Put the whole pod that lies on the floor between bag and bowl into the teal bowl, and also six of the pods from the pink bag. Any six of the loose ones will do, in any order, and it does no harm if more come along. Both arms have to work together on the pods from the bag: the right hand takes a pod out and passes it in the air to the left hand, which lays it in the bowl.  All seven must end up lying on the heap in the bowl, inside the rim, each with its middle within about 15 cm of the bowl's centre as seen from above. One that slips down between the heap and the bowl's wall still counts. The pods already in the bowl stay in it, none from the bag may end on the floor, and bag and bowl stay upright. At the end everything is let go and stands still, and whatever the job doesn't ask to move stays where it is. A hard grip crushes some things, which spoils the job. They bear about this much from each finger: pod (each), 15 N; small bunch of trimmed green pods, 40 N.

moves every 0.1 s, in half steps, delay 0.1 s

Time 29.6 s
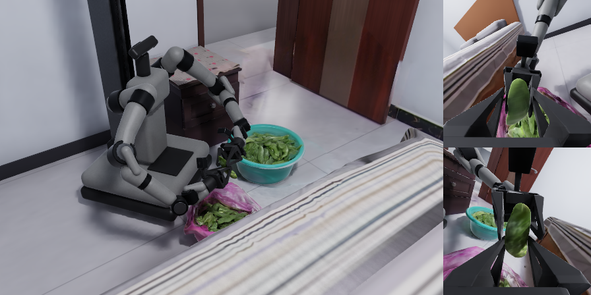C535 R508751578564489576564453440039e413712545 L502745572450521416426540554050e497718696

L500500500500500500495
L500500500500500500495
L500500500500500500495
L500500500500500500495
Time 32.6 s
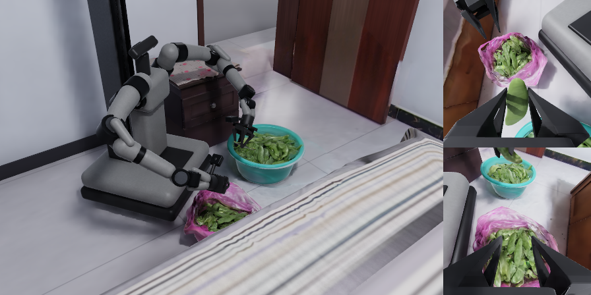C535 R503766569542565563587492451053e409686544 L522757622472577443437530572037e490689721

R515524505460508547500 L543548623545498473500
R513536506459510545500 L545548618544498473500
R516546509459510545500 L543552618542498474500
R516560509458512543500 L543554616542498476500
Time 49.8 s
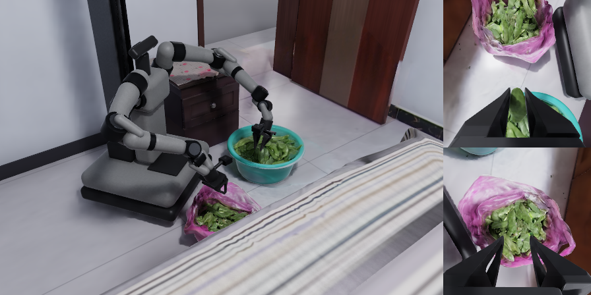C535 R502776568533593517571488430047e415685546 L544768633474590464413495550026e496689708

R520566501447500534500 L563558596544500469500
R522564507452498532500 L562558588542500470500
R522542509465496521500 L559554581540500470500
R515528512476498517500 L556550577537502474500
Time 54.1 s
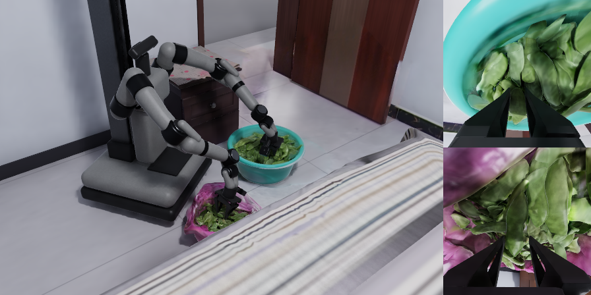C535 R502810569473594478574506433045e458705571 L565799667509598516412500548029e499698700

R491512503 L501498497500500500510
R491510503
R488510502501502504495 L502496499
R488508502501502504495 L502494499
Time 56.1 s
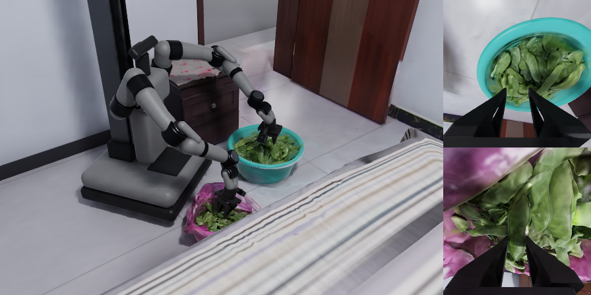C535 R502812570472594479574507434032e458706571 L561778661509598515413501549040e496685705

hold
hold
hold
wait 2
R502482499 L485484478486500509511
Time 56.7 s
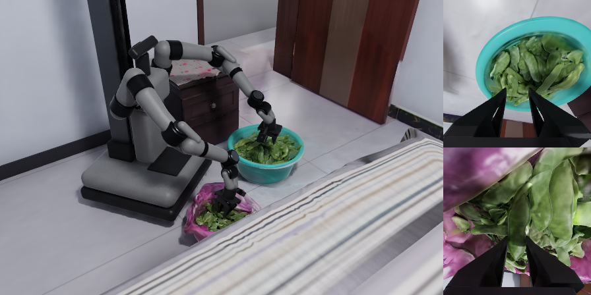C535 R502812570472594480574508433032e458706571 L561778662509598515413500549040e496684705

R505462502 L473468456475500520511
R515436501 L472452440467502525507
R530416506 L470450436465504526500
R535406515521498482500 L466452436463504526500
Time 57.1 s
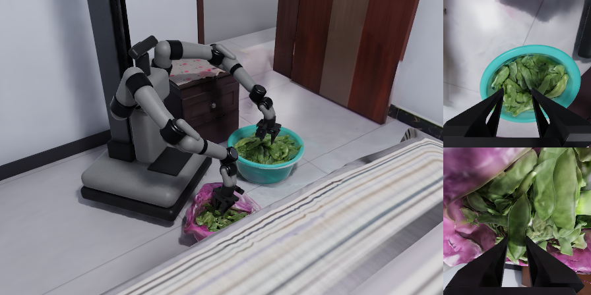C535 R500805569470593480573509432032e456702568 L555771653494600498413496549050e495683708

R531406516540498470500 L462456437464502528500
R525408493548502461500 L462456437464502528500
R525412482547504455500 L461456435463504526500
R523416492549502454500 L461458435461504527500
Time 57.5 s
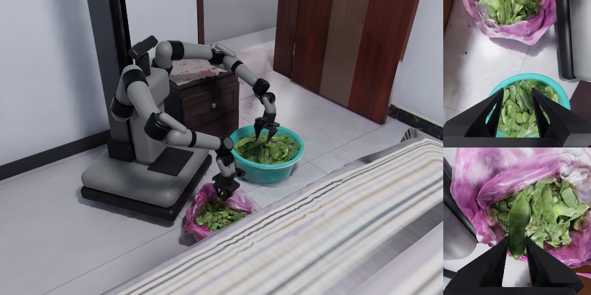C535 R502791574483598505574516435032e446691558 L548763641477594475414493551051e495684710

R522420496549502454500 L461462435461502527500
R518430498551504454500 L461464433463502526500
R515436499551504454500 L457466430463502526500
R511446500550504456500 L458470426461502527500
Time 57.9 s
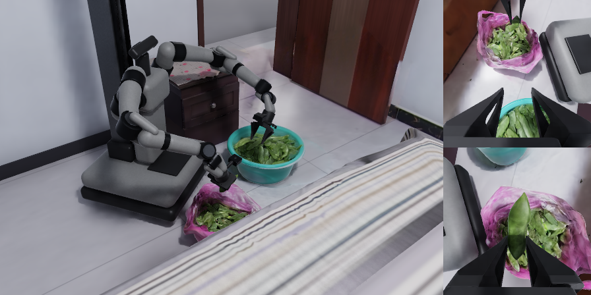C535 R506774575517587547578516440032e422684547 L539753626458575449417490555051e496689711

R510450505550504456500 L454472421461504527500
R509454507552502455500 L451476418461504527500
R505456509552502455500 L453478417460502525500
R506456504552504455500 L455480417460502525500
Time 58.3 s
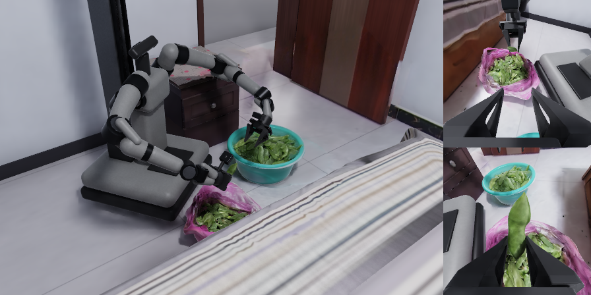C535 R507764577543554573581513443032e412688544 L531748612445550433420489559051e497698709

R505456507552504455500 L456480416460500525500
R507458508546504458500 L456480416460498525500
R506462511542504459500 L460482419460498525500
R507466514533502467500 L470486436469498520500
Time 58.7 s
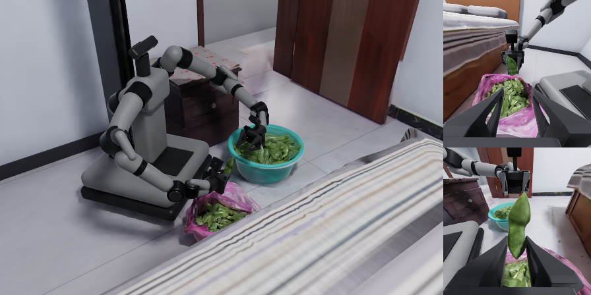C535 R508756576557511581581509442032e410698543 L521743596437520425422491562051e498710704

R507474514523500477500 L480488450476496515500
R506480511512498485500 L494490472488496507500
R508482505503496490500 L504494488494496500500
R508486504498496494500 L509496495
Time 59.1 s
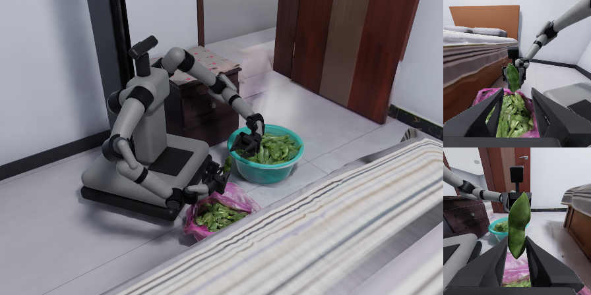C535 R508754577559493580581508442032e410705544 L516742589436504423423492563051e497718699

R508486505498498494500 L509496495
R508484505498498494500 L509496495
R508486505498498494500 L509496495
R508490504 L505498496
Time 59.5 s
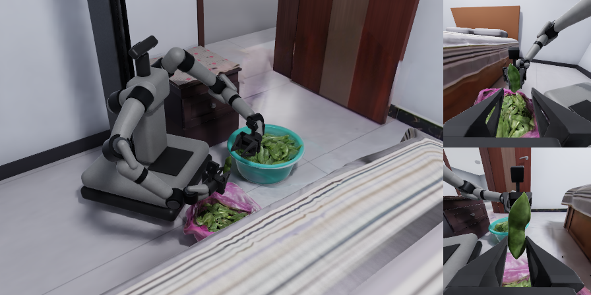C535 R508753577559492581581508442032e410705544 L517742588437504422422493563051e497718699

R505492502 L503498497
R503494501
hold
hold
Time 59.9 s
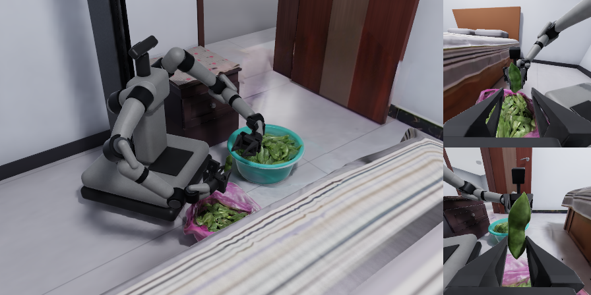C535 R509752577558492581581507442032e411705544 L517741588437503422422493562051e497718699

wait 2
L487504475509500512507
L471508449519502523507
L457504441514504520500
L457498446506504511500
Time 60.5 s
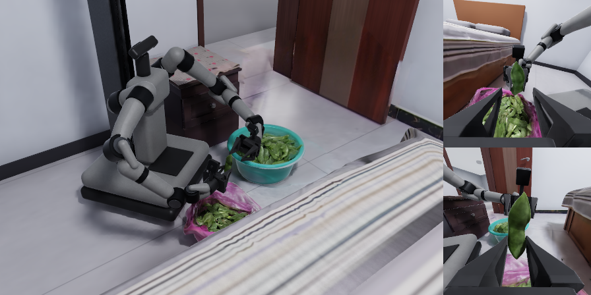C535 R509752577558492581581506442032e411705544 L514743582438504422423482561056e497719696

L469500462
L472502470
L477502479
L479504482
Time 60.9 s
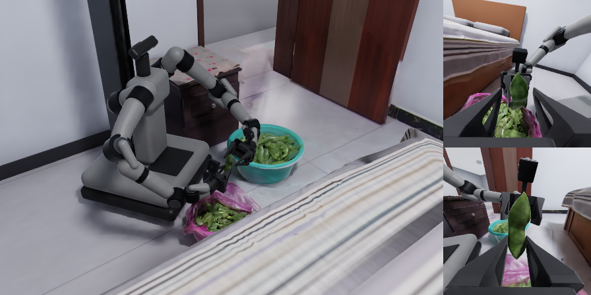C535 R509752577558492581582506442032e411705544 L510742575437503422424479561056e498720691

L486506490502500499496
L490504495
L491504499503502501495
L492504501503502501495
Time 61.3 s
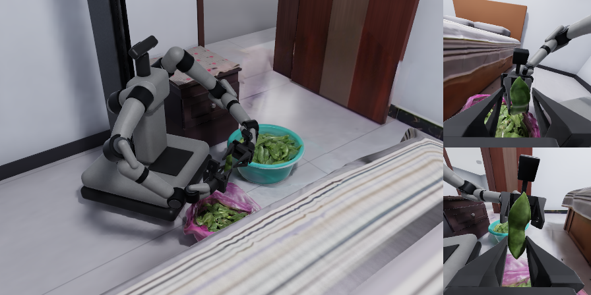C535 R509752577558492581582506442032e411705544 L508742572438503422423479560053e497720690

L492504501501502502495
L492504503501502502495
L494502502500502500495
L496500501500502500495
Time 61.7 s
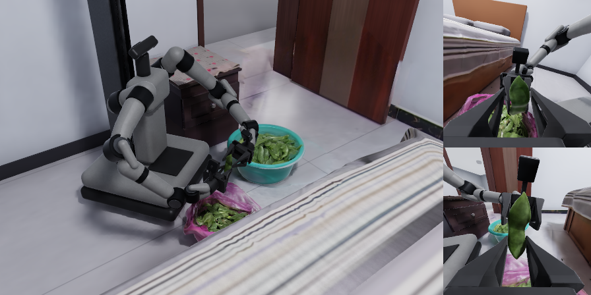C535 R509752577558492581582506442032e411705544 L507743572438503422423479561045e497720690

L498502501500502500495
L498502501500500500495
L498500501500500500495
hold
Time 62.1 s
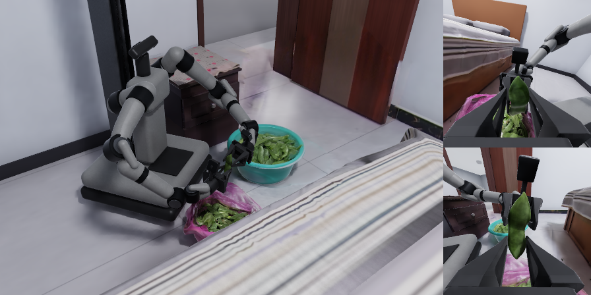C535 R509752577558492581582506442032e411705544 L507743572437503422423479561038e497720690

hold
hold
L502500499500500500495
L500500500500500500495
L503500501500500500495
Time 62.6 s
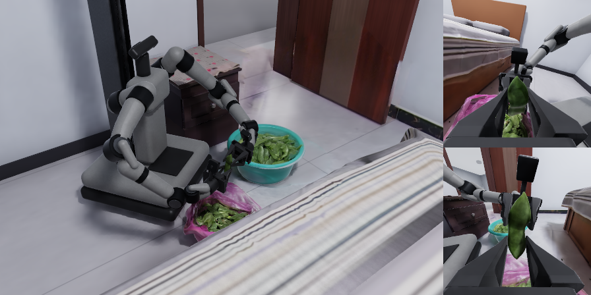C535 R509752577558492581581506442032e411705544 L507743572437503422424479561034e497720690

L503500501
L502500499500500500495
L500500500500500500495
L500502500500500500508
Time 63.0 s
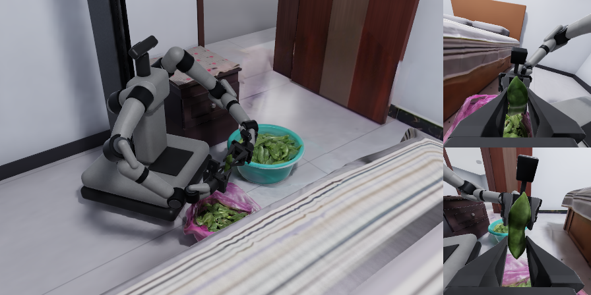C535 R509752577558492581581506442032e411705544 L507743572437503422424479561033e497720690

hold
hold
hold
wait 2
R498500501500500500515
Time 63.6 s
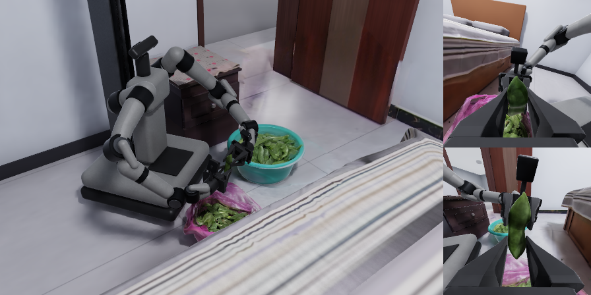C535 R509752577558492581581506442032e411705544 L507743572437503422424479561033e497720690

R498500501500500500515
R497502499500500500509
R497502497 L497496499
R479506472496500499500 L518496525502502499500
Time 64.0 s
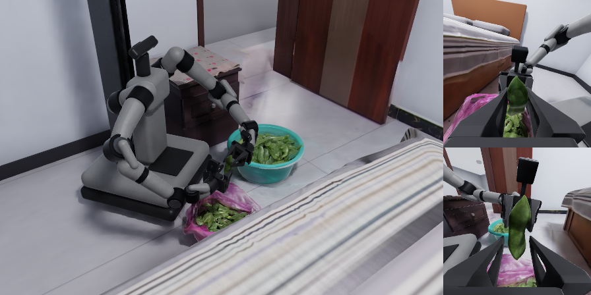C535 R509752577558492581581506442045e411705544 L507743572437503422424479561033e497720690

R462510450491498499500 L538496550
R467524457467494497500 L561508584517498487500
R482530479447490494500 L571520606528498477500
R499524498441486490500 L562528618543500465500
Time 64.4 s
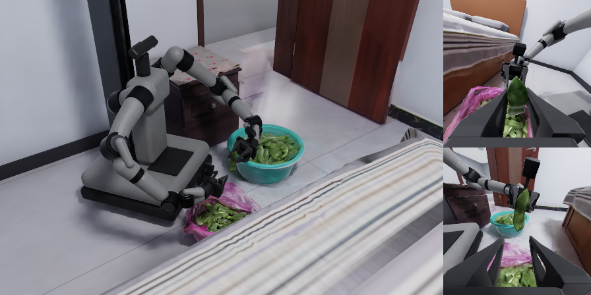C535 R502756571554505584584495446045e409702543 L514745583436511424423478561033e498716695

R506518500440482488500 L553534615551502460500
R507522502441480490500 L549536616554502457500
R510522505443476491500 L553534617553500457500
R509522507445472490500 L553540617551500458500
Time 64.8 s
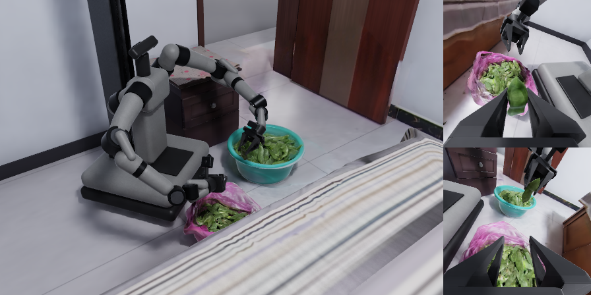C535 R502761572542538582590470468045e411696543 L524753606444553436418480554033e498700706

R509520507447470490500 L555544614549500459500
R510520509450466493500 L553546610548500461500
R512520509451462494500 L554548608546500462500
R509526514454456496500 L558550605544500463500
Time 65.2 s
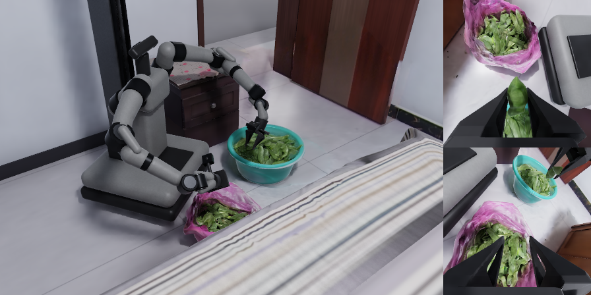C535 R502767573526566570592460504045e415693544 L534763629463585462414485549033e495689711

R504536516455454499500 L555554603542500463500
R502554518456452503500 L556556601540500464500
R502564518457452505500 L557556603540498464500
R505574519460450508500 L555552597537498467500
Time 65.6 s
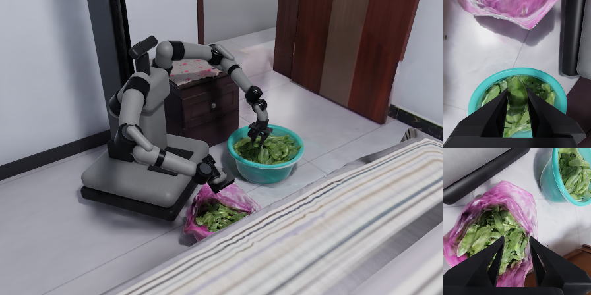C535 R502777576506586550583468545045e423696545 L544776650486599491412492547033e494685712

R503580520461448510500 L549548587536500470500
R504576522468450512500 L537534561525500476500
R503570525473454514500e565560538 L524524536515502484500
R502556518481466511500e548550533 L514510514507502491500
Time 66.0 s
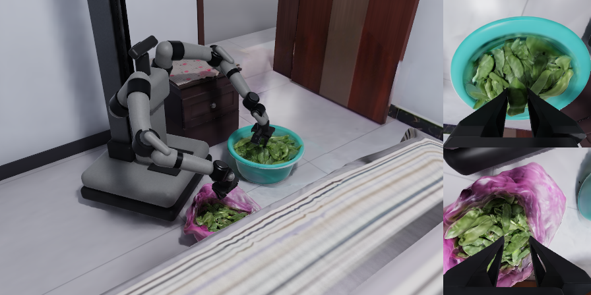C535 R503792578487596524562489578045e436704550 L553785667504599514411498545033e494686711

R502540516488478509500 L508502505
R498520507494490507500 L503500497
R499506498
hold
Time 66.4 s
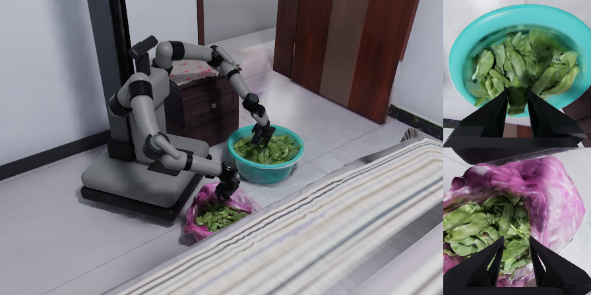C535 R503799581479597515551498586045e442710555 L554785668507598516411498545033e494687710

R499500496
hold
hold
hold
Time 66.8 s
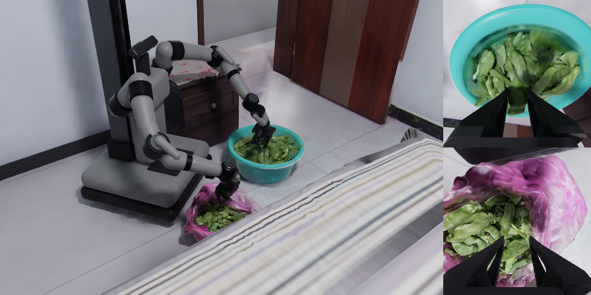C535 R503799581479597514551499586045e442710555 L554785668507598516411499545033e494687710

hold
hold
R485518488496508495505
R472536476492518490505
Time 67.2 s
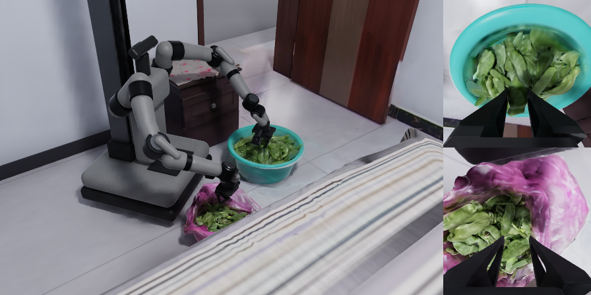C535 R503799580479597513552500585046e441710555 L554785668507598516411499545033e494687710

R465542474494520489500
R466538478495518493500
R486516492500510494500
hold
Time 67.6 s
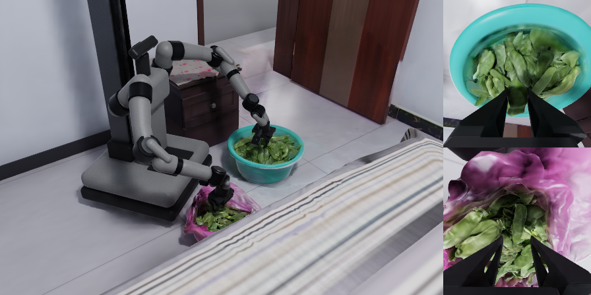C535 R498805575485598509561502579050e434711551 L554785668507598516411499545033e494687710

R505498507
R507498506
R507498506
R503500503
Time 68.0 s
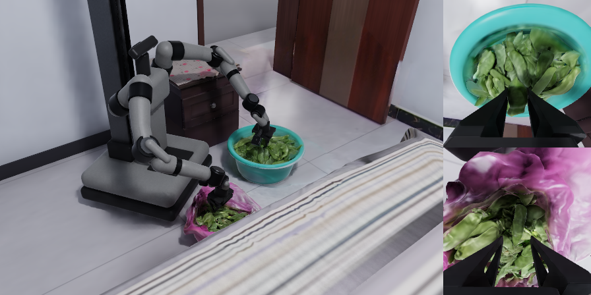C535 R498806575486599510562501578050e434710551 L554785668507598516411499545033e494687710

hold
hold
hold
R500508500503508508495 L500520500
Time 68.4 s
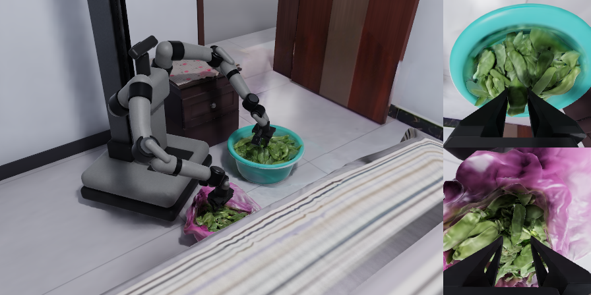C535 R498806576487599510562500578050e434711551 L554785668507598516411499545033e494687710

R500516500503516514495 L500540500
R498526501504518516495 L496550499
R494532507503514514495 L495548498496498501500
R489534506500508511495 L501528496
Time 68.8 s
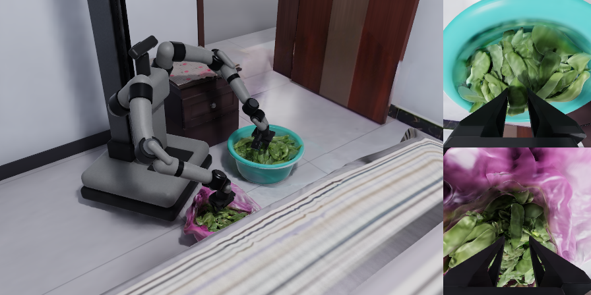C535 R498809575482597515569502572043e436713552 L554793669507598517411499545033e495691709

R489532506498502507495 L501516497
R492524503 L501510496
R494518500 L502508495
R496512501 L501504496500502500516
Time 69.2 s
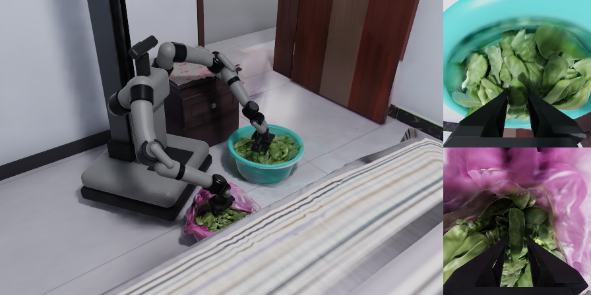C535 R497815577479597515571504570036e437717554 L554796670508598516410500544033e496694709

R498510501 L501500496500502500516
R496512501 L501498496498500501510
R496512501 L501498496
R496512501 L499496496
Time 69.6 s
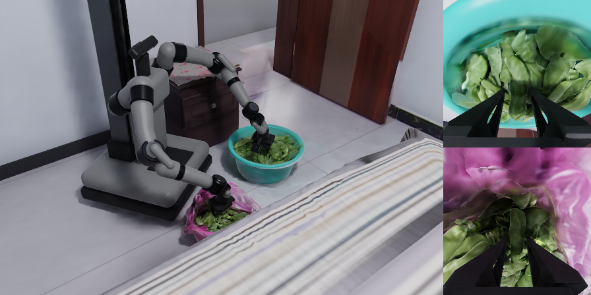C535 R497815577479597515571504571036e437717554 L554797669508598516410500544047e496694708

R496512501 L499496498
R496510501501502502496 L499476498
R496512501 L497458499
R494512502501502502495 L494438496
R494510502500502500495 L492434501
